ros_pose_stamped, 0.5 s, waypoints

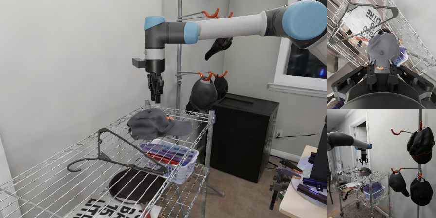R 611 570 144, -1 0 -100, 87 -50 0, 40. Camera 38 1210 406, 60 -72 -34, -77 -64 0
pose: {position: {x: 0.6111, y: 0.5702, z: 0.1443}, orientation: {x: -0.865, y: -0.501, z: 0.003, w: 0.000}}
gripper: {position: 0.0403}

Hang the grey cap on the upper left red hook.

pose: {position: {x: 0.6228, y: 0.5921, z: 0.1251}, orientation: {x: -0.866, y: -0.501, z: 0.002, w: 0.000}}
